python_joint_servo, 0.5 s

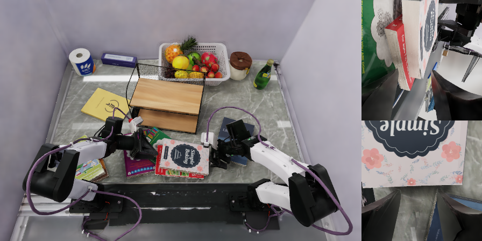R joints 23 67 28 -28 -38 -51, 169 -149 53, 7 69 -73, 99 -12 -2, 56. L joints -17 80 24 4 57 -39, 179 95 87, 8 -90 -42, -4 -43 90, 51. Camera -185 2 969, 51 -2 -86, -1 -100 2
right.servo_j([0.397, 1.168, 0.490, -0.487, -0.655, -0.889])
right.gripper.move(0.056)
left.servo_j([-0.303, 1.392, 0.417, 0.068, 0.993, -0.683])
left.gripper.move(0.051)

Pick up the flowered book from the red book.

right.servo_j([0.410, 1.169, 0.473, -0.474, -0.652, -0.875])
right.gripper.move(0.055)
left.servo_j([-0.347, 1.414, 0.376, 0.188, 0.966, -0.775])
left.gripper.move(0.052)
